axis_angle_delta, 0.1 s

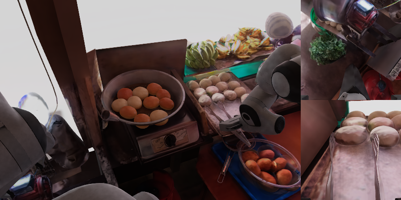R 534 -269 60, 74 27 -61, 30 -95 -6, 78. L 154 512 408, 0 -1 -100, 75 -66 0, 78. Camera -242 279 983, 72 -15 -67, -20 -98 0

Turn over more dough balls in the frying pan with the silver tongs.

right position: 1.4 0.1 -1.6; rotation: 0.34 0.70 -0.63 1.4; gripper: 7.8
